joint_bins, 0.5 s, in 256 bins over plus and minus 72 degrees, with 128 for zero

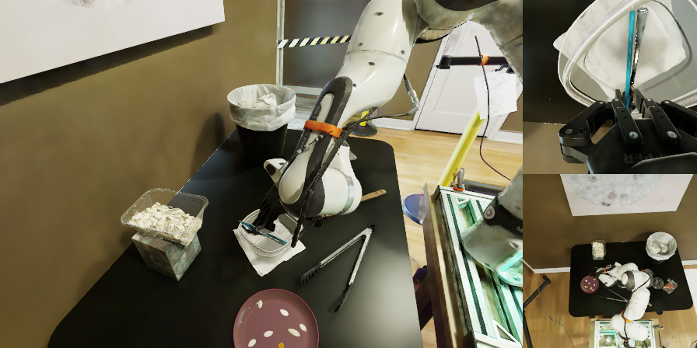R joints -21 47 40 -132 42 210 -61, 580 119 74, 49 15 -86, -30 95 0, 26. Camera 364 560 628, 33 -73 -60, -92 -39 -3

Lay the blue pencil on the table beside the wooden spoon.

128 128 128 128 128 128 128 0
